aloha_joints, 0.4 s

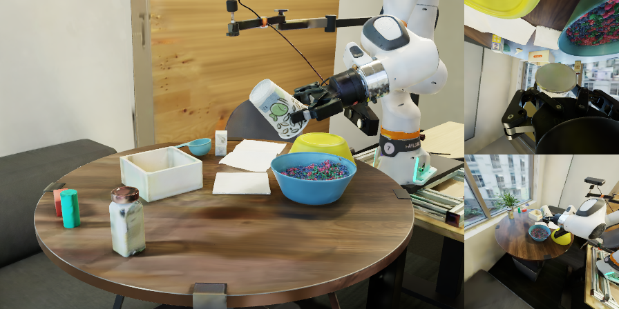R joints -9 -8 30 -137 -97 132 122, 601 79 162, 80 -50 -33, 50 86 -9, 82. Camera 1388 808 431, -62 -71 -32, -75 66 0
[-0.153, -0.139, 0.522, -2.394, -1.701, 2.301, 2.133, 0.93]

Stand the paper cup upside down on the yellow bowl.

[-0.099, -0.294, 0.585, -2.600, -1.605, 2.104, 2.309, 0.93]
